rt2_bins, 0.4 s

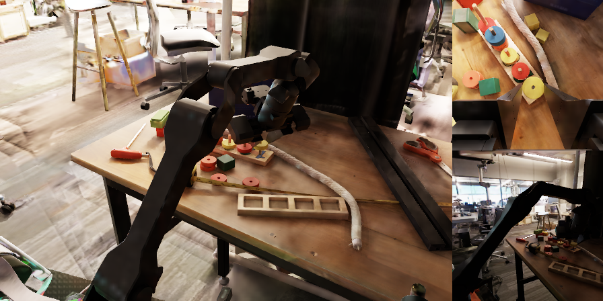R 507 -10 48, 29 38 -88, 79 -61 0, 33. Camera -299 -334 519, 77 40 -50, 46 -89 0

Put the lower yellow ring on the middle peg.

0 129 143 139 128 128 128 179
